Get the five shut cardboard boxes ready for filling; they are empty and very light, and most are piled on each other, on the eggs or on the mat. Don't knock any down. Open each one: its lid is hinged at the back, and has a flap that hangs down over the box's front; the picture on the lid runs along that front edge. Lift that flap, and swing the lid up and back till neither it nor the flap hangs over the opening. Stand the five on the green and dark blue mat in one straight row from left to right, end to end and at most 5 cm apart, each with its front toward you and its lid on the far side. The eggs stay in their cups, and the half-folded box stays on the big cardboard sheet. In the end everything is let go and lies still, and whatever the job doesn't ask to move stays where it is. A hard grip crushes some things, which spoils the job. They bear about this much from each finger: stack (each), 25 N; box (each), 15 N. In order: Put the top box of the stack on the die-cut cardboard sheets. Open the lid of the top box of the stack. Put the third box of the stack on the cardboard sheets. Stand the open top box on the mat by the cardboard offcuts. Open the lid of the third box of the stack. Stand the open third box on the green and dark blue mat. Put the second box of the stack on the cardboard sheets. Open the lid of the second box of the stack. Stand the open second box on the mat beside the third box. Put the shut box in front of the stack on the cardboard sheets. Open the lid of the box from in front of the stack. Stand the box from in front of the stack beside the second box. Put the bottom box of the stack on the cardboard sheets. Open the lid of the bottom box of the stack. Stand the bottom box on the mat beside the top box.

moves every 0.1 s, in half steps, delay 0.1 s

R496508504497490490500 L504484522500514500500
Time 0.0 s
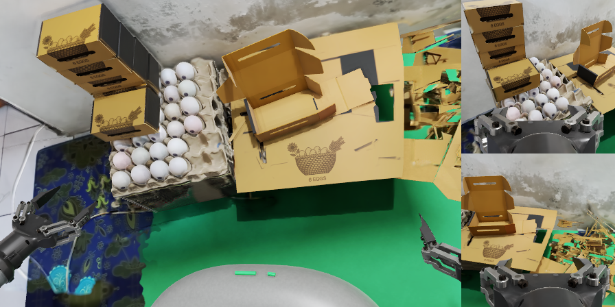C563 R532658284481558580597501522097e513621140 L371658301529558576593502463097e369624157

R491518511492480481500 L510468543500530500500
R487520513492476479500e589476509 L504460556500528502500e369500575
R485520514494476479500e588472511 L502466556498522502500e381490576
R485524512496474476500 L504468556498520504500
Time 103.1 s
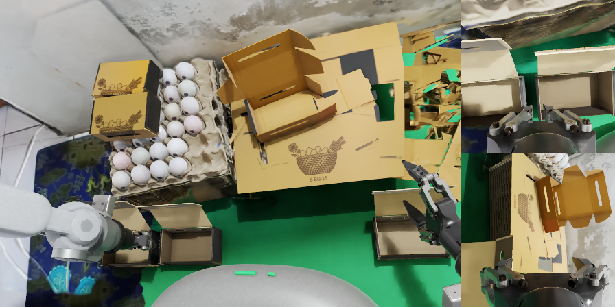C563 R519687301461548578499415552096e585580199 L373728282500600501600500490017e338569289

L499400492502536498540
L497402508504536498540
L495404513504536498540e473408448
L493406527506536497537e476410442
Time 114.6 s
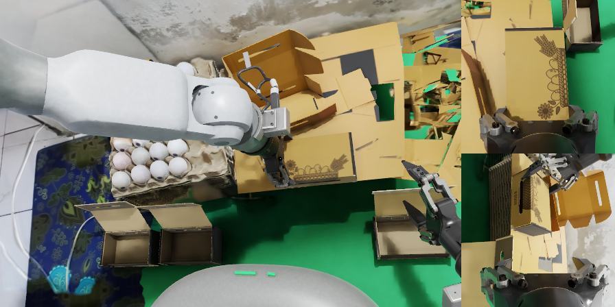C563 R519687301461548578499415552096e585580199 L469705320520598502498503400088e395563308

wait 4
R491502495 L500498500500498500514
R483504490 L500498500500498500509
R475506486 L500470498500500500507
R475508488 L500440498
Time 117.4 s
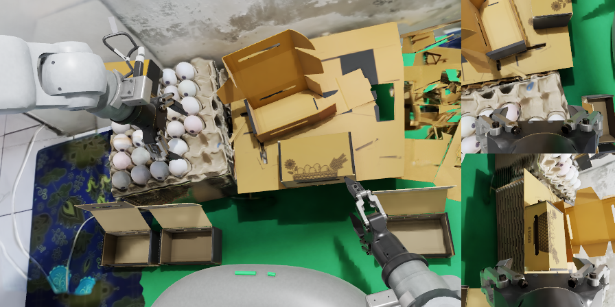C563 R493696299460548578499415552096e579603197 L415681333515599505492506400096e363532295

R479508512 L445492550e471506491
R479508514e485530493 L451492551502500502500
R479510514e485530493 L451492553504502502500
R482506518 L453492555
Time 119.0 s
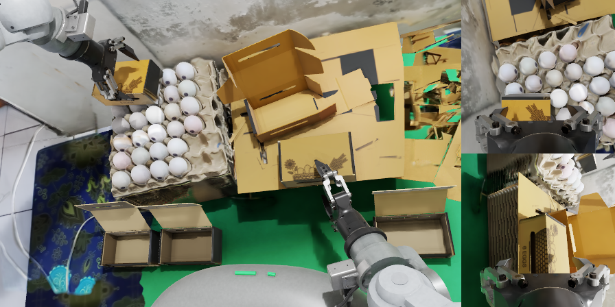C563 R481701311460548578499415552096e570620200 L386676370512599509488511401096e359541297

R494502505 L496498520502500502500
R496502504 L498498516
R498502504500498500500 L499498512
L497498512
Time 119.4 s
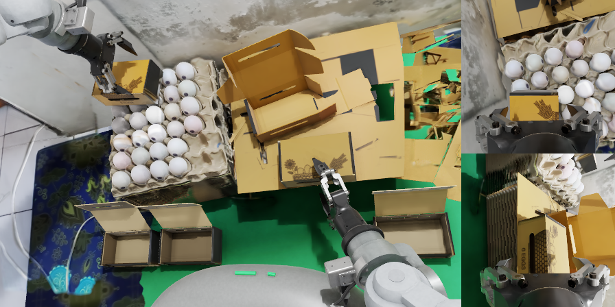C563 R480701312460548578499415552096e570621201 L384675373511599510488511401096e361542298

R498502502 L499498512
R498502502e493508493 L499498512
Re493506493 L501498508
L502498504
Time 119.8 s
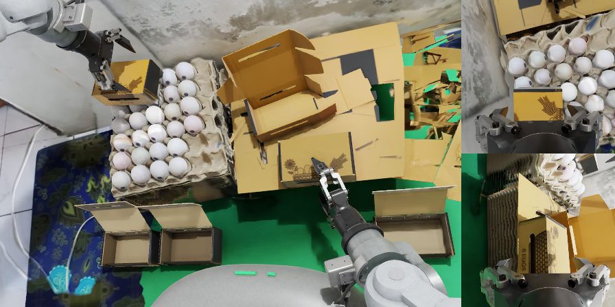C563 R479702312460548578499415552096e569621201 L383675375511599510488511401096e361543298

L504500502
L504500502
hold
hold
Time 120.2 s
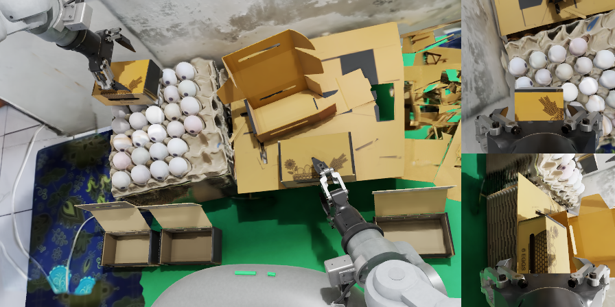C563 R479702312460548578499415552096e569622200 L383675376511599510488511401096e361544298

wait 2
R500500518
R499502534
R500498536
R501498526
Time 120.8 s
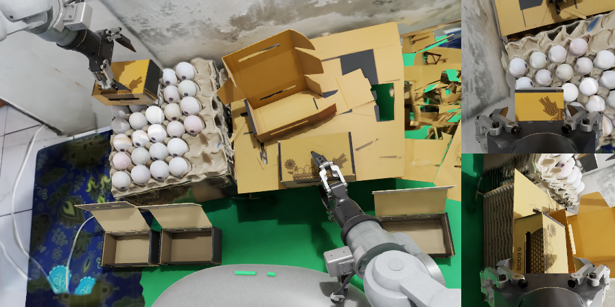C563 R479702316460548578498415552096e568623202 L383675376511599510488512401096e361544298

R499492514
R501486510
R500472504
R502458502
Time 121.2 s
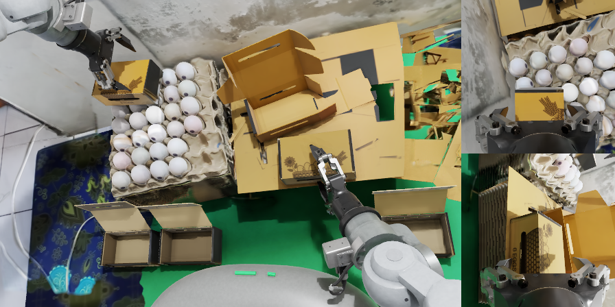C563 R479700319460549577499415553096e568623203 L383675376511599510488512401096e361544298

R502448498
R500444496
R501480508e497502494
R500516520e482524500
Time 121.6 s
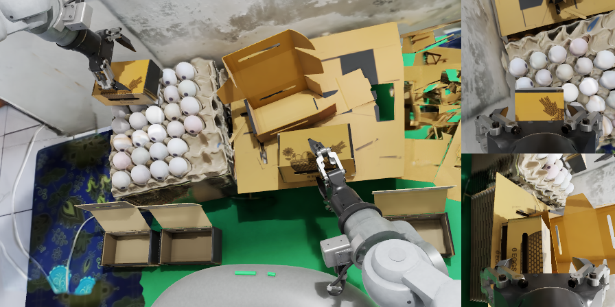C563 R479692319460548578498415552096e570620203 L383675376511599510488512401096e361544298

R502498516
R501460508
R499432508
R501430510
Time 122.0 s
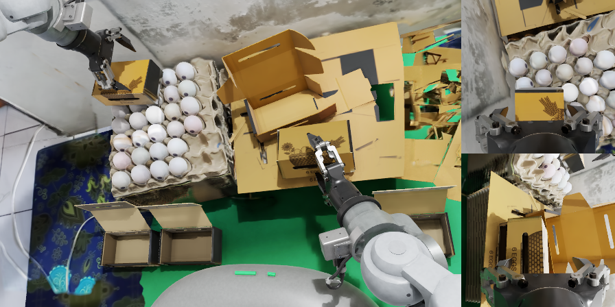C563 R479689321460549577499415553096e570621203 L384675376511599510488512401096e361544298

R500474522
R499520534e479532508
R500498520e488518501
R503446506
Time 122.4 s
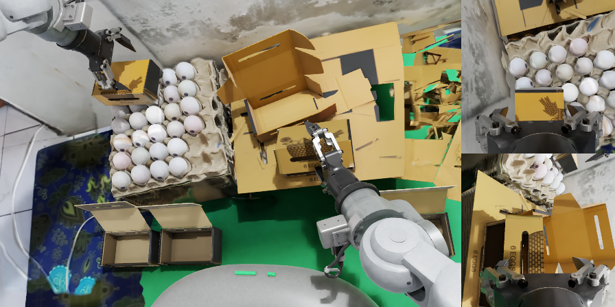C563 R479685325460549577498415553096e570620204 L384675376511599510488512401096e361544298

R500414500
R500414496
R500424500496500498500
R501430506490500499500e507490509
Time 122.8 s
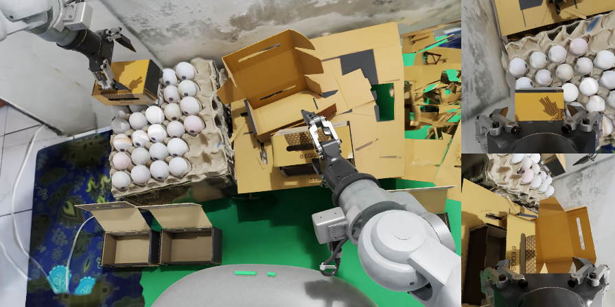C563 R479672324460550577499416554096e572617205 L384675376511599510488512401096e361544298

R497440534486500499500e491516529
R498452560484502502500
R497464553492502503500
R499482552488502499500
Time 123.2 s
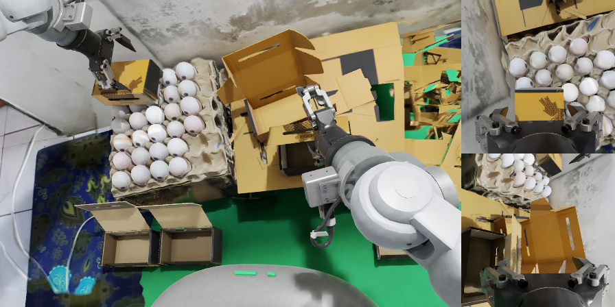C563 R479662331460558571498422563096e571619212 L384675376511599510488512401096e361544298

R498494560478500498500
R497486571482500502500
R497502569480502502500e456530581
R497516569476502500500e448528588
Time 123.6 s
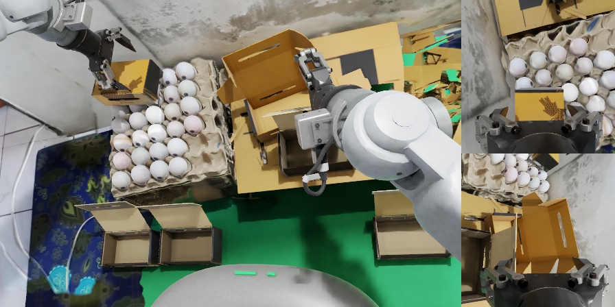C563 R479660343461568562498432573096e566622227 L384675376511599510488512401096e361544298

R493510569478500502500
R496508545486500501500
R499474488
R498438442
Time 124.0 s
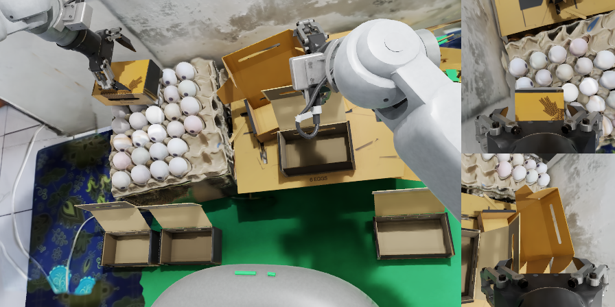C563 R479661353461575553498442582096e560625240 L384675376511599510488512401096e361544298

R500446460e512494483
R501480488e499506492
hold
hold
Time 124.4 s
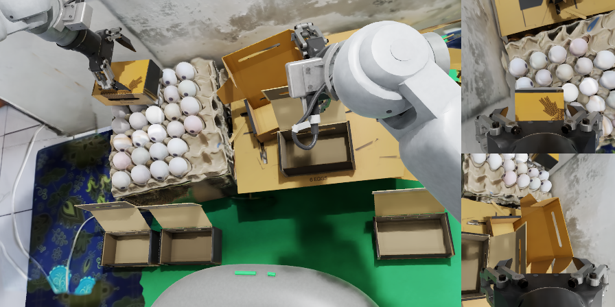C563 R479654346461576552498442582096e562623238 L384675376511599510488512401096e361544299

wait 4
R502508482495484494495 L502504500
R506516461489470489495 L504508500
R518522458488468485494 L504512498
R516524458488468485494 L504512498
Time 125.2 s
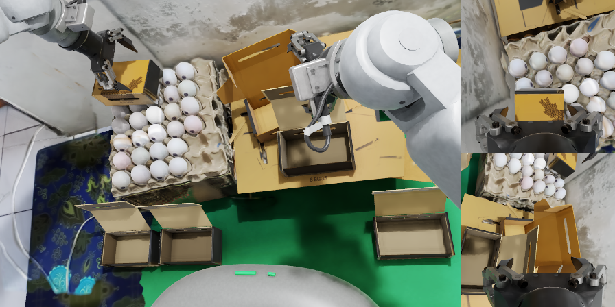C563 R479656341457580543483446583092e563621239 L384676376511599510488512401096e361544299

R518526458488468485494 L504512500500502500500
R518526460490466483494e522458516 L504512500
R522528460490466483494e524454518 L504512500
R528530459490466481494 L504510500
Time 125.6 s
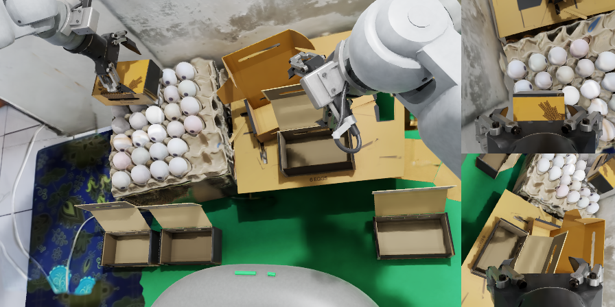C563 R481660332458587526456455578085e567615242 L385679375512599510487512402096e362546300

R530534463492468481494 L504510500
R529532469494466482494 L502512500
R534536477494466482494e514458519 L500512498
R535536485496468482494e514452523 L500512500
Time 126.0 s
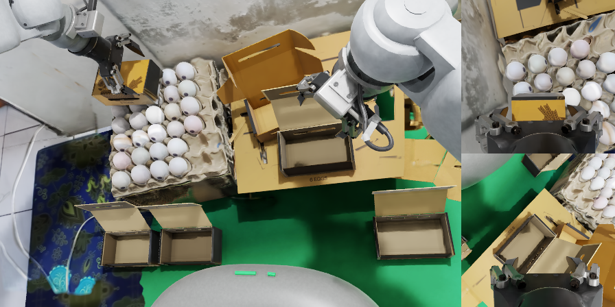C563 R486666325465593512432466565077e568610245 L386681375512599510487512402096e363547300

R541544486496468480494 L500512500
R537548490496466480494 L500512500
R528546499498466482494 L498512500
R522546504500466482494e493472535 L498512500
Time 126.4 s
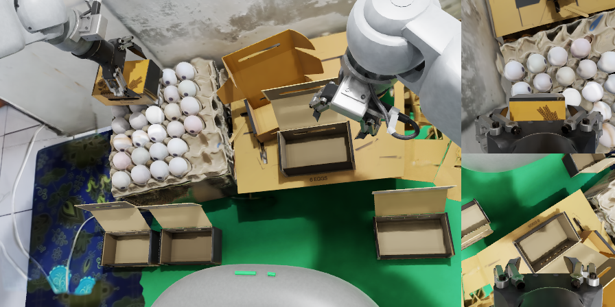C563 R494674323476597503414477545070e568604250 L386683375511599510487512402096e363549301

R519548504500466482494e494466537 L500512500
R522552502500466480494 L500512500
R514552497502470484494 L500504496494502501500
R504540500503474488494 L499498494490502501500
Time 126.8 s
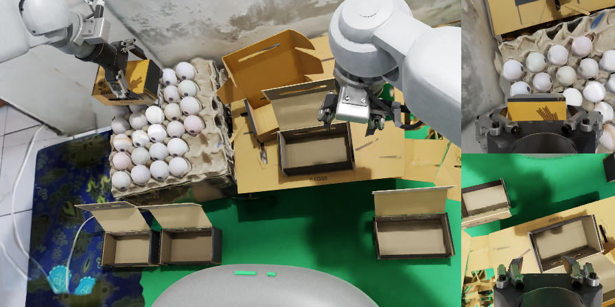C563 R498683324489599500403489522062e566601256 L386686375511599509487511401096e364550301

R504534498501480490494e494474525 L500494500492500501500
R500520498499490494494e500462524
R510518497501490492494 L498498498496502500500
R506522495501488494494 L500498496494502501500
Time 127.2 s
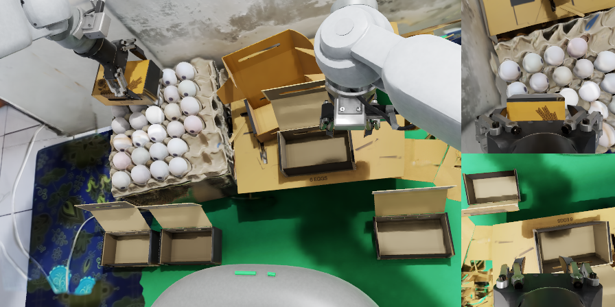C563 R498688325495600501401495509054e565598260 L386685374511599504486505401096e365552302

R501520494500490496494e497476514 L500498500494500503500
R500516496500492496494e498466518 L500498500
R508514499501492494494 L498498498496500500500
R506518495501492494494 L496500496
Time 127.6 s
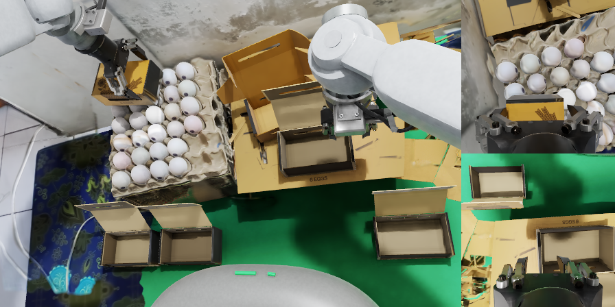C563 R499691325498600502400498501047e564594262 L386685373510599500485502401096e367553303

R502514498502492496494 L498500500496502500500
R498512496500494498494e497474514
R500506496500496498494e499472514
R508504497500498498494
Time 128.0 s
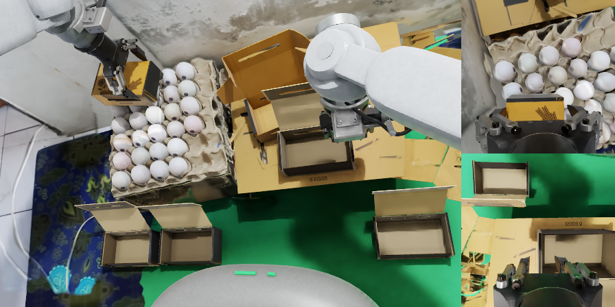C563 R498693325500600504400500496039e564593264 L386685373510599498484500401096e368554304

R504504496498500500494
R504502498498502500494
R504502500500502500494
R502502500500500500494
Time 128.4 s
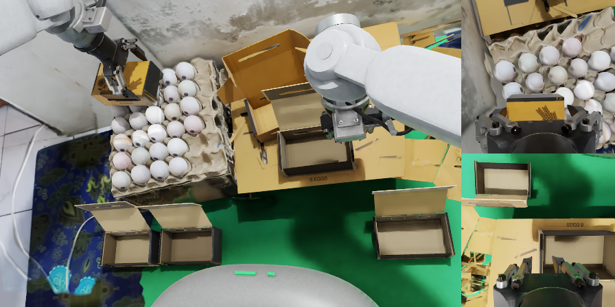C563 R499693324500600503400500496032e564591264 L386685373510599498484500401096e368554304

R502502498500500500495
hold
hold
hold
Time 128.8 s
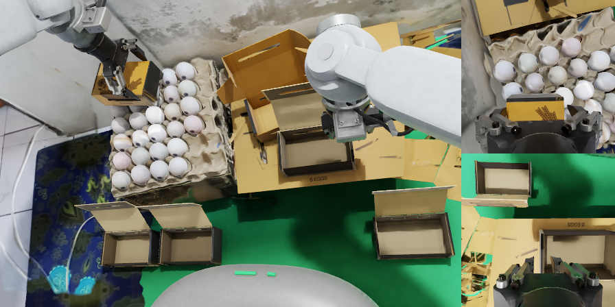C563 R499693324500600503400500496026e564591264 L386685373510599498484499401096e368555303

hold
R500510498500502500495 L500502500499500494500
R500518496500502500495 L498506502499500488500
R500522496500502498494 L492510505499498488500
R498522498500502500494e493490513 L494510505499498488500
R498522500500500500494e491484515 L496508504499500488500
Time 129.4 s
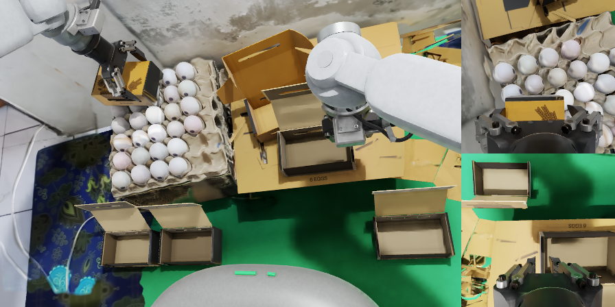C563 R499697324500600503400500498020e563592264 L386686373518598496484499401096e365558303

R506522501500500498494 L492510505499500490500
R502524500500500498494 L494510505499498492495
R500524502500500500494 L496510504499498492495
R498514502498500500495e493492511 L496504504499500494494
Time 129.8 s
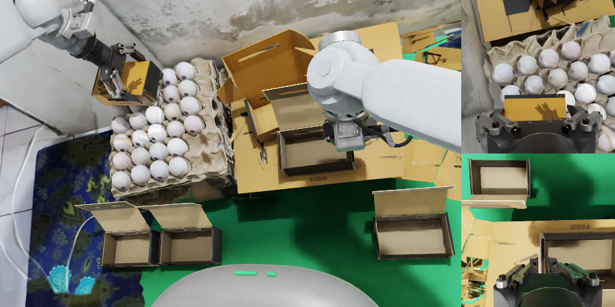C563 R499701324500600504400500498012e562591266 L385688373525597495485499401094e363563303

R502504502500500500495e495488511 L496500502500500498494
R500498504 L498498504502500500494
L500498502502500500494
L498498502500500500494
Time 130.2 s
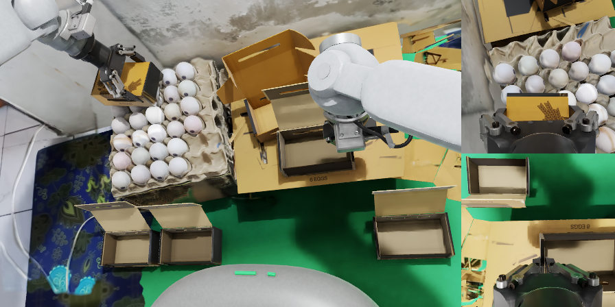C563 R499703324500600504400500498006e562590267 L385689373527596495485500401088e362564303

R502498500 L498498500500500502495
R502490500498500498507 L500490502500500502495
R500482500e499474510 L500482500500500500507
R496474504e501466510 L498476502
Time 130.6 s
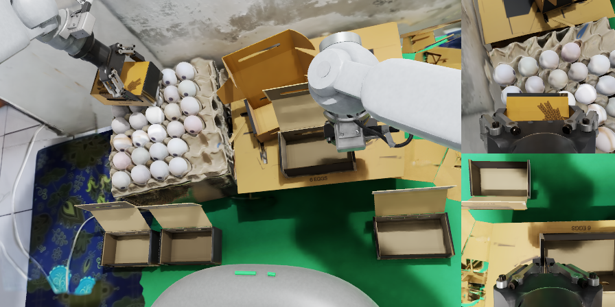C563 R499701324501600502400501498006e562589267 L385687373527596495484499401088e362563303

R498472502 L496472500
R500484498 L496484498
R500494500 L496496498
L496502496
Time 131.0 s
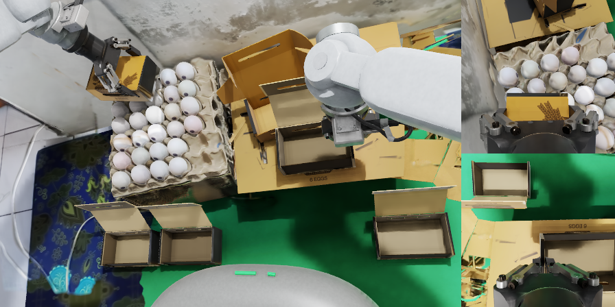C563 R499697324501600503400501498006e562585268 L385683374528596496484500401088e361560302

L496502500
L496500500
hold
hold
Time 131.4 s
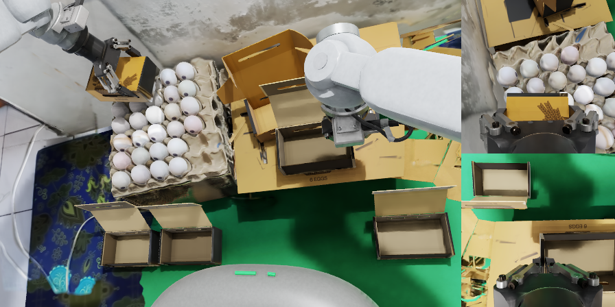C563 R499697324501600503400501498006e562585268 L385683374527596496485500401088e361560302

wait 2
R495492474 L500492484
R491486449 L501484468
R483490433 L506482459500498500500
R481494432 L512484457
